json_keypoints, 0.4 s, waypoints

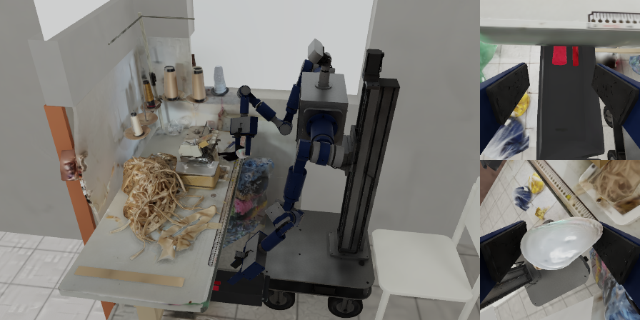R 341 -85 101, -4 58 -81, 73 -54 -42, 67. L 281 595 27, 59 0 -81, 0 -100 0, 68. Camera 113 1616 1232, 12 -82 -56, -99 -14 0
{"right": {"points": [346.0, -155.0, 197.9, 309.4, -61.4, 119.2, 373.1, -108.3, 82.2]}, "left": {"points": [210.6, 594.6, 123.8, 281.1, 550.8, 26.6, 281.1, 638.6, 26.7]}}

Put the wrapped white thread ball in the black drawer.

{"right": {"points": [323.2, -30.7, 217.5, 281.0, 70.4, 163.2, 318.3, 60.7, 136.4]}, "left": {"points": [210.9, 594.6, 123.9, 281.3, 550.9, 26.8, 281.4, 638.5, 26.9]}}
